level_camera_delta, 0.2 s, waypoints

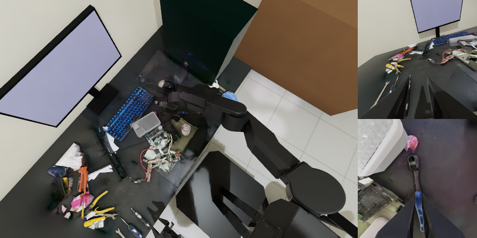R -49 942 275, -15 98 -12, 12 14 98, 13. L -123 848 -299, -79 13 60, 61 26 75, 37. Camera 961, 0 97 24, 100 0 0

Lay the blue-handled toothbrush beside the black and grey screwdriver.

R500467504500500501487 L513485534501502512501
